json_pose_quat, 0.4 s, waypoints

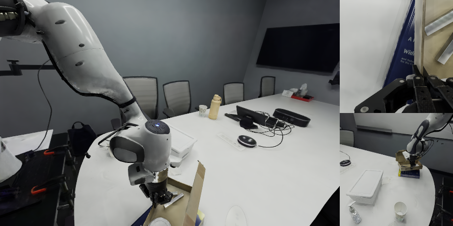R 497 -330 111, 0 0 -100, 59 -81 0, 4. Camera 350 -624 648, 48 77 -42, 86 -50 6
{"arm": {"position": [0.497, -0.330, 0.111], "rotation": [0.002, -0.951, -0.308, -0.003], "gripper": 0.004}}

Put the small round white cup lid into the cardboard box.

{"arm": {"position": [0.495, -0.329, 0.109], "rotation": [0.001, -0.953, -0.304, 0.003], "gripper": 0.000}}
